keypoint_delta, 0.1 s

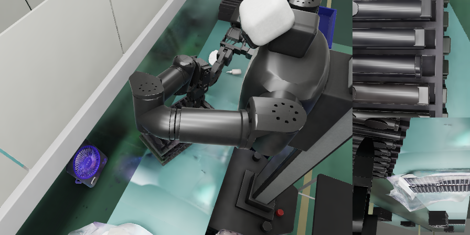R 141 767 703, -50 36 -79, -19 -93 -30, 40. L 77 854 623, 0 100 0, 78 0 63, 29. Camera 1024, -1 83 56, 100 1 0

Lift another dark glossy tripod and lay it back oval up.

R502504503500498496500488496 L504500502497500498504500503
